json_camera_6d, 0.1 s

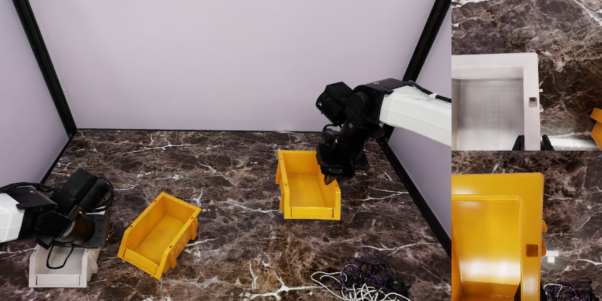R 243 70 711, -8 66 75, 100 7 5, 9. L -303 195 701, -7 36 93, 100 4 6, 10. Camera 671, 1 -77 -64
{"right": {"position": [0.243, 0.070, 0.711], "rotation": [0.021, -0.748, 0.664, 0.997, 0.069, 0.046], "gripper": 0.009}, "left": {"position": [-0.303, 0.195, 0.701], "rotation": [0.017, -0.930, 0.367, 0.997, 0.042, 0.063], "gripper": 0.010}}

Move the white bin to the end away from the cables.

{"right": {"position": [0.243, 0.070, 0.711], "rotation": [0.022, -0.749, 0.662, 0.997, 0.069, 0.045], "gripper": 0.000}, "left": {"position": [-0.299, 0.199, 0.707], "rotation": [0.028, -0.930, 0.367, 0.999, 0.040, 0.026], "gripper": 0.000}}
